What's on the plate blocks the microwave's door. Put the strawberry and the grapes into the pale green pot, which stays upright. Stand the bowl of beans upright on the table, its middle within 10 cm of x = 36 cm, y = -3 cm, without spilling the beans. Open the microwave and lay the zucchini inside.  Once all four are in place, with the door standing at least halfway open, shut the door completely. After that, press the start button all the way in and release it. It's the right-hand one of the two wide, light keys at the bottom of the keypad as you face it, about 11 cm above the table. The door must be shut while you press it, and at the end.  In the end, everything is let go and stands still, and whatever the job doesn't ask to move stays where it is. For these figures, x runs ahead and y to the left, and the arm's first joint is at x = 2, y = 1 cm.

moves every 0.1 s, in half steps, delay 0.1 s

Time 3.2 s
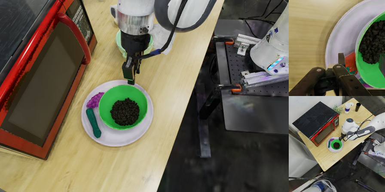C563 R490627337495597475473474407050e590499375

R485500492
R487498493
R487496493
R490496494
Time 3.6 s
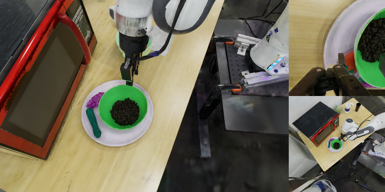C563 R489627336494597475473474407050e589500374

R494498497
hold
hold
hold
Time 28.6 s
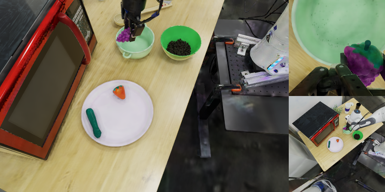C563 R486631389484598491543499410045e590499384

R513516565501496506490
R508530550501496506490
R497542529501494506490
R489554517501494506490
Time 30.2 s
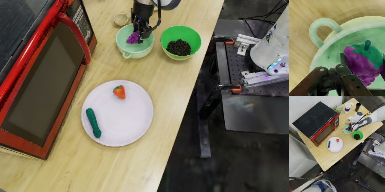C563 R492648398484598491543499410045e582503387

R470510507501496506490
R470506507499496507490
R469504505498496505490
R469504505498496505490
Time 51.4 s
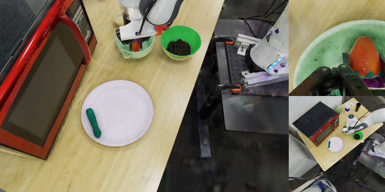C563 R490650388500600500402500481040e577507377

R506500499
R504500500
hold
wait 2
R502500499502500499514
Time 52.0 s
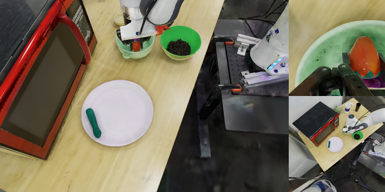C563 R490650388500600500402500481040e577507377

R500500500500500500514
R500500500500500500514
R500498500500500500509
R500476500
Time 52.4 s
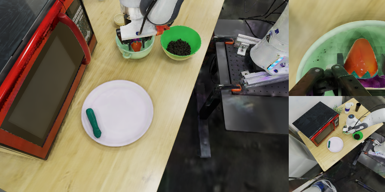C563 R490650388500600500402500481053e577506377

R500454500
R496424497503494501500
R492400493504488503500
R482404482505476506500
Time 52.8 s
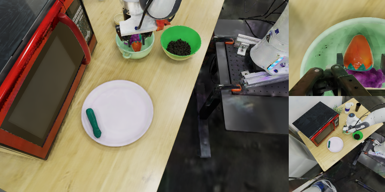C563 R490644388500600499402500480053e581504377

R474416475507464510500
R469442471508454512500
R466464470510450511500
R466482468511446512500
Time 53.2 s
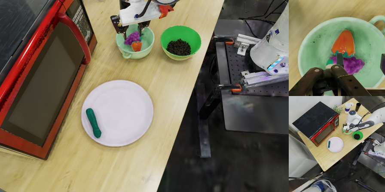C563 R486630385495600501408496461053e588500378

R459488469510446515500
R452490468511444517500
R450490469509444518500
R450488469509444518500
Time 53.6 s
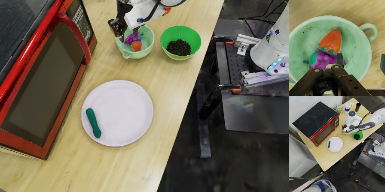C563 R483628381491600503420494441053e589499378

R450488469509444518500
R450486469510444520500
R449486470510444520500
R449486472510444520500
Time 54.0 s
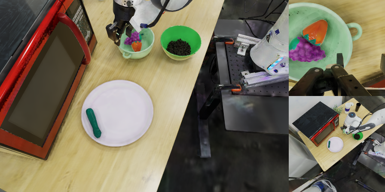C563 R479626376483599502439491421053e589499377

R450488474509444518500
R450488474509444518500
R448488473507446519500
R446488469507446519500
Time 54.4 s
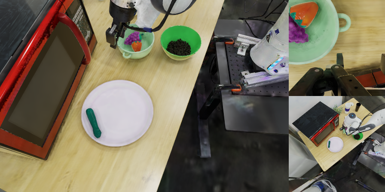C563 R474623371476597500466492406053e589499377

R445488468506446520500
R442488467506446520500
R443490469505450518500
R450494477506462515500
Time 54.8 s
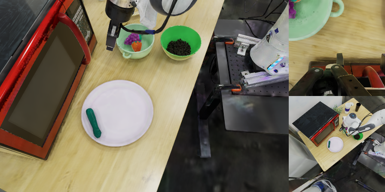C563 R470620367470595496493493400053e589500378

R450498478505468513500
R451502480504472512500
R451504480502474512500
R452506482502476512500
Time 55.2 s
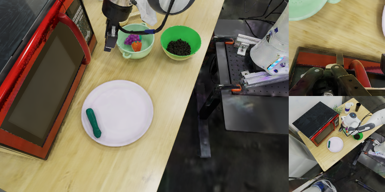C563 R467618364468594493508495400053e589500378

R455508487501484511500
R458510488501484511500
R457508486501484511500
R457508486501484511500
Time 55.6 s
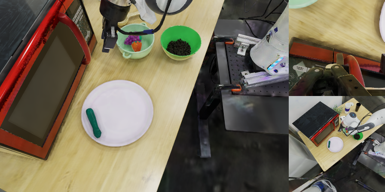C563 R466618363466594491517497402053e588500378

R459508490500490509500
R462510493499494507500
R465512493499498507500
R468512494498498505500
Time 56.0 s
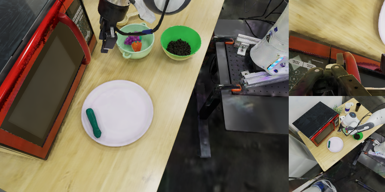C563 R465617362466593490521498402053e587500378

R468512494498498505500
R468512494498498505500
R471512497498500505500
R478510498
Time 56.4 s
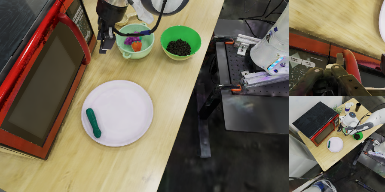C563 R462618362464593489522497402053e586501378

R488506499
R495500498
R502496499
R504494500
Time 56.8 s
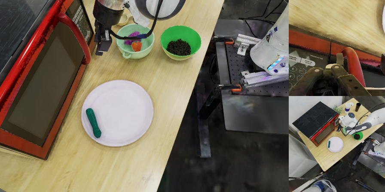C563 R460619362463592489521497402053e583503378

R506496499
R507496501
R507496501
R507496501
R507496501
R507496501
R507496501
R507498501
R507500501
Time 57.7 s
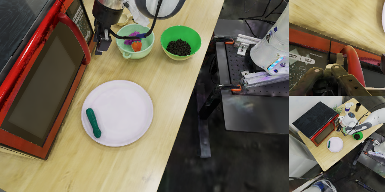C563 R460619361463592489522497402053e583502378

R507502501
R507502501
R504500500
hold
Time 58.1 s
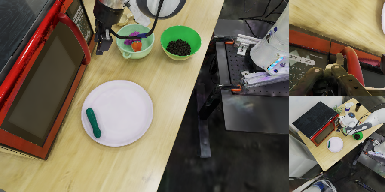C563 R461619362463592489522497402053e584502378

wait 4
R484506499
R470508498
R468508499
R458514497
R453518495
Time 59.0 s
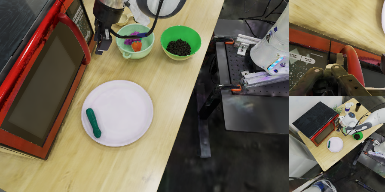C563 R459618361463592489522497402053e583502378

R450522494
R454522494
R457522495
R461520495
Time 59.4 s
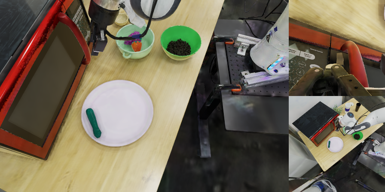C563 R456619361462592489521497402053e581504378

R463520494
R463520494
R463520494
R468518494
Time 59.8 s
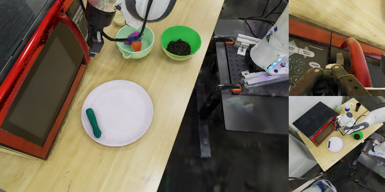C563 R453620361462592489521497402053e579506378

R472516494
R478514496
R480514497
R483510498
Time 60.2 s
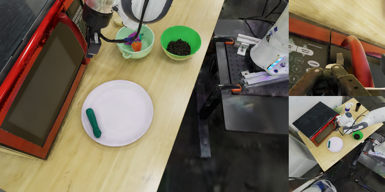C563 R452621360463592488522497402053e577507378

R487508500
R492504502
hold
hold
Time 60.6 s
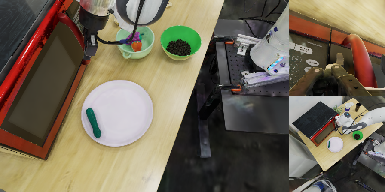C563 R449623360463592489522497402053e575508377

R504496500
R504496500
R504498500
R504498500
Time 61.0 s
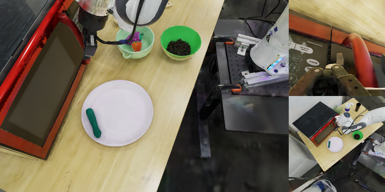C563 R449622360463592489521497402053e575508377

R504498500
R504498500
R504498500
R504498500
R504498500
R504498500
R505498502
R505498502
R505498502
R505498502
R505498502
hold
R503500501500500500460
R500500500500500500460
R500502500500500500460
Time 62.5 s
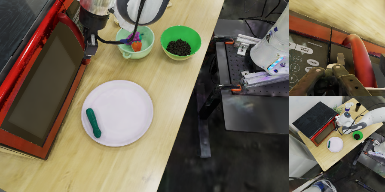C563 R450622360463592489521497402042e575508377

R498502501500500500460
R497500499500500500467
R497500499500500500477
R499500498500500500478
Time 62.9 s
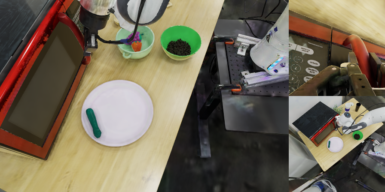C563 R450622360463592489521497402022e575508377

R499500498500500500478
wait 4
R506500495
R514500493
R535498484500504500490
R553498477500508500490
R576496465501510502490
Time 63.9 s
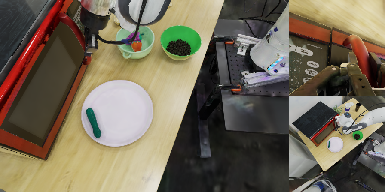C563 R451622360464593490520497402022e576507377

R590496456501512502490
R583496457502508504490
R587496450500508504490
R589496445500508504490
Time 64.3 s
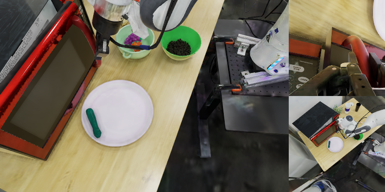C563 R461622355464593493512498401022e583503375

R590494440500508504490
R570496452500504504490
R567496447500504504490
R567496443500506504490
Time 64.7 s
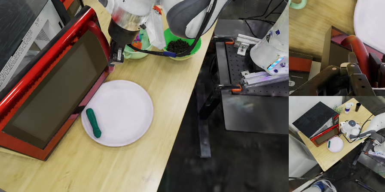C563 R474621348464593496506499400022e591499373

R572496435500508504490
R556496448497504504490
R557496441498504505490
R557496437497506508490
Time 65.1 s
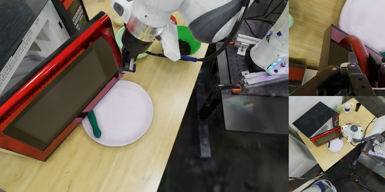C563 R482620340463593499501499400022e596497372

R564494428498510510490
R551496442497506506490
R550494436498506513490
R548494432500506518490
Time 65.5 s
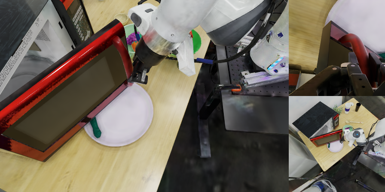C563 R489620332459591501495499400022e599496372

R553494423502510526490
R541494436501506520490
R539494432501508520490
R537494429502510521490
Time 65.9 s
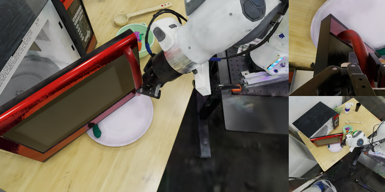C563 R495620323449586504491499400021e602495371

R541492418504512525490
R533494433504510521490
R530494428504510521490
R527492425505510522490
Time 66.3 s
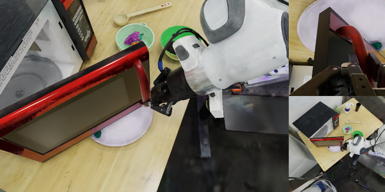C563 R500619313440580508486499401020e603495368

R529492413507512526490
R523492427504510521490
R521492419505510522490
R518492414506510524490
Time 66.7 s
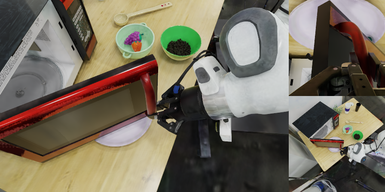C563 R503619303433573513480499402020e603496363

R518492400508512528490
R515492416507508521490
R511492409507508521490
R508492403507510523490
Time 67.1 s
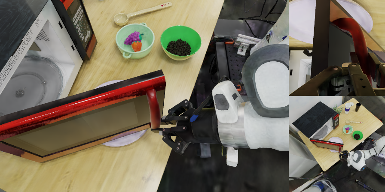C563 R506618292425563520473499404019e601500354

R506492391508512525490
R505492405507508519490
R498492397508510520490
R495492395509510522490
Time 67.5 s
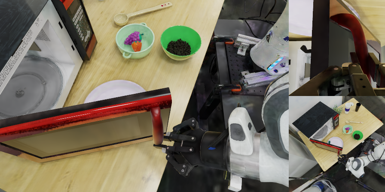C563 R506618283420554526469499405019e600504345

R492492385510514524490
R492494403509510518490
R486494399507512514490
R481496397507514510490
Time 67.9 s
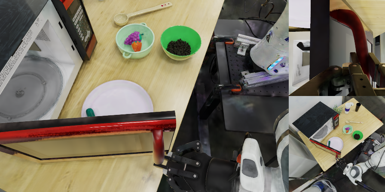C563 R506617271416544531465499406018e598512335

R478496397506514508490
R480496409507512505490
R478498419508512503490
R479498430508510498490
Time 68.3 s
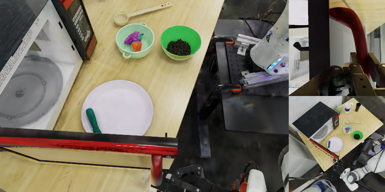C563 R504617259415539536459497409018e597521325

R479500439507510496490
R480500445507510496490
R483500455507508496490
R485500463507506496490
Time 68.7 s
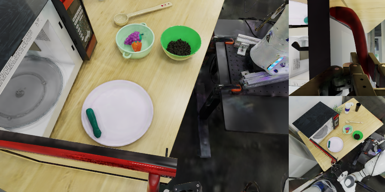C563 R502617253417539539456497410017e596527321

R488500468507506496490
R487500471509508495490
R487500471509508495490
R487500471509508495490
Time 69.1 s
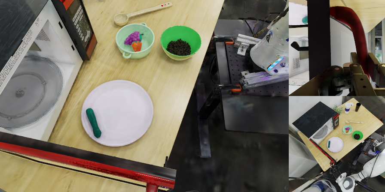C563 R501617249418538542454497411017e595532317

R490500476507508496490
R493500481506506495490
R494502488506504495490
R495502491506502495490
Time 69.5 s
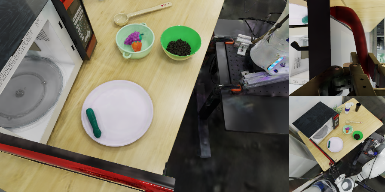C563 R500617247418538544452497412017e595536316

R497502495506502495490
R497502495506502495490
R498502496506502495490
R499502498506502495490
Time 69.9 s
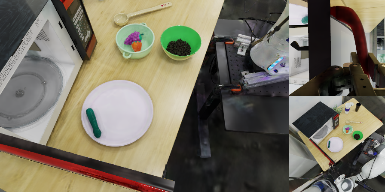C563 R499617246419538544451498413017e594537315

R501502502505500497490
R500502504
R500502504
R500502504
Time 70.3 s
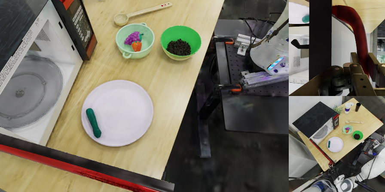C563 R499617245420538545451500413017e594538314

R500502504
R501502502502500499514
R500502500502500499514
R499502498500500500514
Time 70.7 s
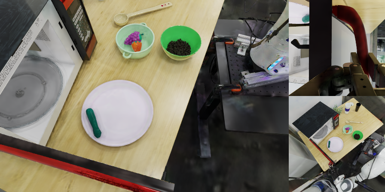C563 R499616246420538546451502413023e594538314

R500506491497500499507
R519518476495494498500
R540526464495488498500
R563534452495482498500
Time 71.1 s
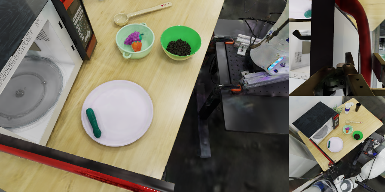C563 R500614245420537547451503413031e595538314

R580538445495478498500
R582542467493474495500
R576542490491472491500
R560540530486470487500
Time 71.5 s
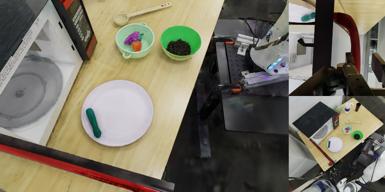C563 R510618239417538541458506409031e598536314

R551536564483470480500
R544530581484474477500
R548528597482474473500
R553530603481474472500
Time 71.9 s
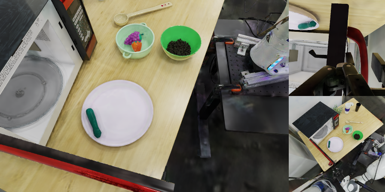C563 R514621247417545532468507406031e599525321

R560532606481472472500
R557530588483478475500
R559530589483478475500
R562532589482478473500
